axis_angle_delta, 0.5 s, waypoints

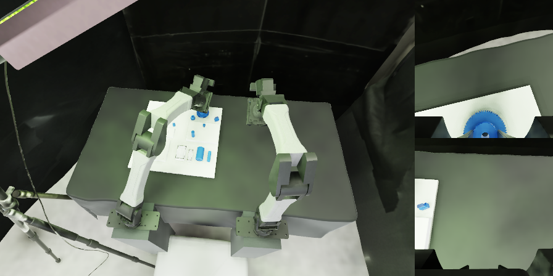R 379 -213 151, 50 1 -87, 0 -100 -1, 40. L 524 19 42, 58 -19 -79, -29 -96 2, 30. Camera -170 -43 932, 52 3 -86, 6 -100 1

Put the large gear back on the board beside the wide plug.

right position: 0.0 0.0 0.0; gripper: 4.0
left position: 0.2 -0.6 -0.7; rotation: 0.69 -0.07 0.72 1.4; gripper: 0.0
